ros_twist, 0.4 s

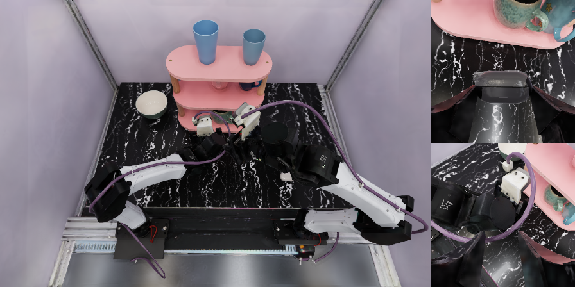R 176 -23 392, 63 69 -35, 75 -66 3, 43. L 314 44 161, 89 -6 -46, 3 -98 18, 68. Camera -167 14 973, 50 1 -87, 1 -100 -1

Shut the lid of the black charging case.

right_twist: {linear: {x: 0.000, y: 0.000, z: 0.001}, angular: {x: 0.00, y: -0.01, z: 0.00}}
right_gripper: {position: 0.044}
left_twist: {linear: {x: 0.051, y: 0.007, z: -0.149}, angular: {x: 0.12, y: 0.81, z: 0.48}}
left_gripper: {position: 0.028}
